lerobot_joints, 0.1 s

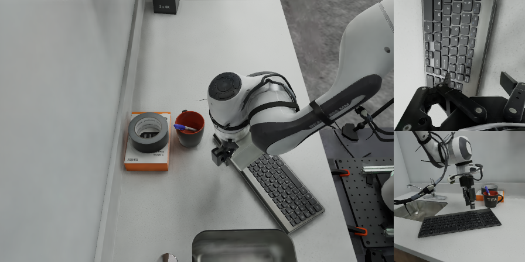R joints -19 14 12 -120 -15 123 58, 523 -100 49, -19 -13 -97, 81 54 -23, 83. Camera 665 405 865, -3 -59 -81, -100 5 0
{"j1.pos": -19.1, "j2.pos": 13.8, "j3.pos": 12.1, "j4.pos": -119.6, "j5.pos": -14.8, "j6.pos": 122.8, "j7.pos": 58.4, "grip.pos": 100}

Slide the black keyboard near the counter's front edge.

{"j1.pos": -18.9, "j2.pos": 16.3, "j3.pos": 11.3, "j4.pos": -115.8, "j5.pos": -14.1, "j6.pos": 119.3, "j7.pos": 61.9, "grip.pos": 100}
